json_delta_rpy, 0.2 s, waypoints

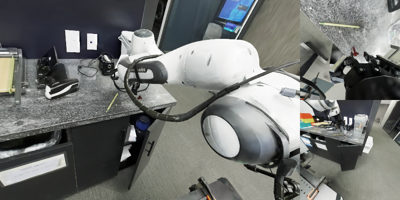R 835 67 99, 28 -19 -94, 83 -44 34, 48. Camera 194 363 572, 69 -43 -59, -36 -90 23

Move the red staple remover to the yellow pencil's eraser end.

{"arm": {"position": {"x": 7.4, "y": -3.4, "z": -13.9}, "rotation": {"roll": 0.1, "pitch": 0.0, "yaw": 0.1}, "grip": 0.52}}
